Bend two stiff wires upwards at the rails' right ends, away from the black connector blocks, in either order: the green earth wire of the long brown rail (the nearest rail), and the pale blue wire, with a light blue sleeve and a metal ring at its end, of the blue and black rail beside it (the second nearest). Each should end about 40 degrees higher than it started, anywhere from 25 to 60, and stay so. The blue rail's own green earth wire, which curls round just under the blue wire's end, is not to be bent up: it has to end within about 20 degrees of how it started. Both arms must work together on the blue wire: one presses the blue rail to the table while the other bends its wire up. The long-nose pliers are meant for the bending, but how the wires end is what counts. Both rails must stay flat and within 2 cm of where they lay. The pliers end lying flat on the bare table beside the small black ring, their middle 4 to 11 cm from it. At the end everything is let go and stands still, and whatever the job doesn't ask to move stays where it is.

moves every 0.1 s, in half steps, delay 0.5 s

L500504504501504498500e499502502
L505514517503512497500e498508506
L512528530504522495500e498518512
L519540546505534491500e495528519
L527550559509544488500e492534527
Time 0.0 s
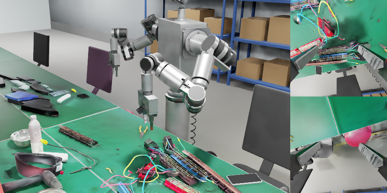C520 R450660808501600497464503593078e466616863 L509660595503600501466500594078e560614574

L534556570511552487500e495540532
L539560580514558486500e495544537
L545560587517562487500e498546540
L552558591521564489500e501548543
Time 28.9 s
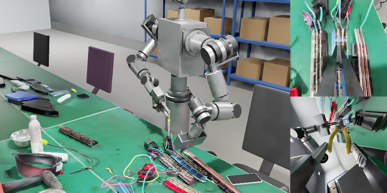C520 R538676671545542421503588548046e482628789 L552703611476584549589499545000e614650620

hold
hold
hold
R496502500e501502503
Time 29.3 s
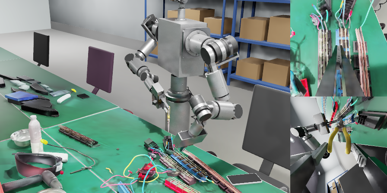C520 R537670672545542421503588548046e480627790 L551699607476584549589500545000e614649615

R490506498498502506490e501504503
R481514495498502510490e503504503
R470520493495500519490e503504503
R462524494497504520490e502506505
R453528494495502526490e504508506
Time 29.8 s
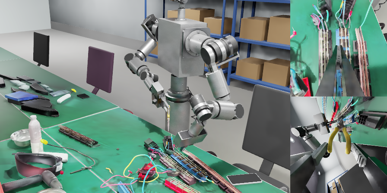C520 R537670672545542421502588548046e480627790 L551698607476584549589500545000e615648614

R445534493495502530490e504508506
R440538495495504532490e505510508
R435538497495504537490e505512508
R430540500496502541490e505510508
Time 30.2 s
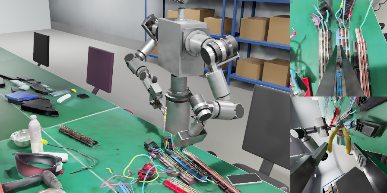C520 R532673671539544419495589546046e480628791 L551698607476584549589500545000e615648614

R427540501497500544490e507512509
R426542505496500545490e507512509
R426540509499502544490e507512511
R429540512499498549490e508512512
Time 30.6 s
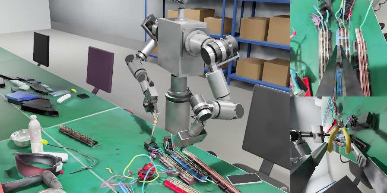C520 R520680670527548417476587543046e481630792 L551698607476584549589500545000e615648614

R431538513501498545490e508512512
R434536516500496547490e508512512
R439534520501496545490e508512512
R445532522502492546490e508512512
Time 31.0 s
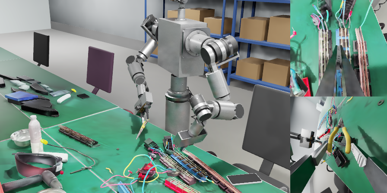C520 R501690671507552415446573541046e483632794 L551698607476584549589500545000e615648614

R451530523504492542490e509510510
R456530522504492540490e507510509
R462528522503492537490e508510507
R468526522505492534490e507510509
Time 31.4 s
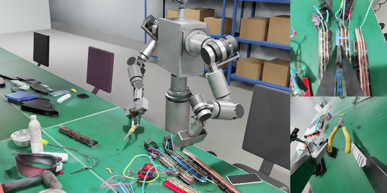C520 R488697674491552415424552539046e485635797 L551698607476584549589500545000e615648614

R475524521505492532490e507508509
R480520518504492525490e506506507
R484516515503492520490e504506506
R488516515504494518490e504504506
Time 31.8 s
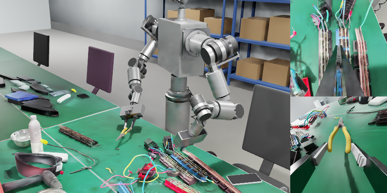C520 R478704679481550415410525535046e486637799 L551698607476584549589500545000e615648614

R492512510503496514490e503504503
R495506507502498507490e501502503
Re499500502
hold
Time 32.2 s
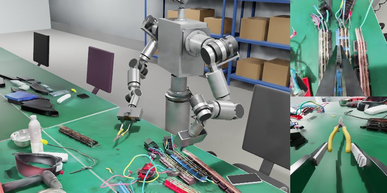C520 R474708683476548416405505530046e487639800 L551698607476584549589500545000e615648614

hold
hold
hold
R500512500
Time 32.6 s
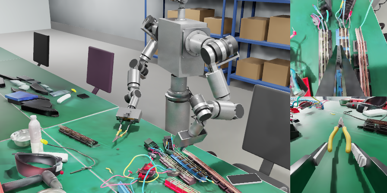C520 R472710684474548416404500529046e488639800 L551698607476584549589500545000e615648614

R500524500499500497490
R499528502
R501526498500500500490
R501520498
R503514499
R503512499
R501510498
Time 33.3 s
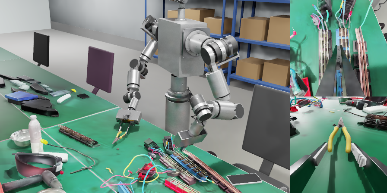C520 R472714685474548416405501530046e489639798 L551698607476584549589500545000e615648614

R500508500
R500504500500498500519
R500500500500500500519
R500500500500500500513
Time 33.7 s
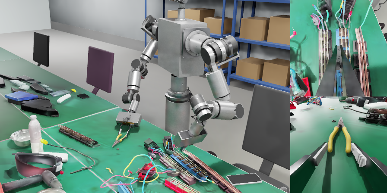C520 R472718685474548416405501530046e491638794 L551698607476584549589500545000e615648614

hold
hold
hold
R501490503
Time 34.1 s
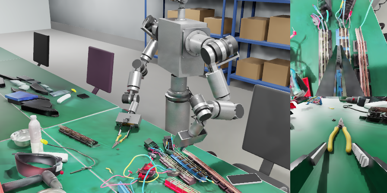C520 R471719685474548416405501530058e493638792 L551698607476584549589500545000e615648614

R502478505
R500474511
R500476513
R500476513
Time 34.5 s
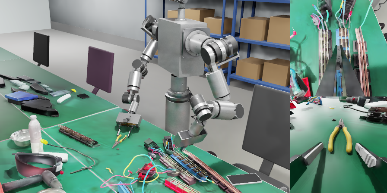C520 R472719685475548416405502530065e492638793 L551698607476584549589500545000e615648614

R502476511
R502476511
R501484509
R500486511
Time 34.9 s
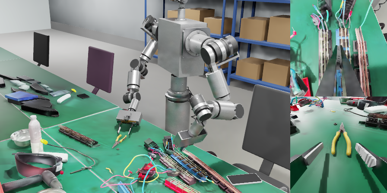C520 R473713686475548416404501529065e489639800 L551698607476584549589500545000e615648614

R502480511
R501478513
R501476513
R501476515
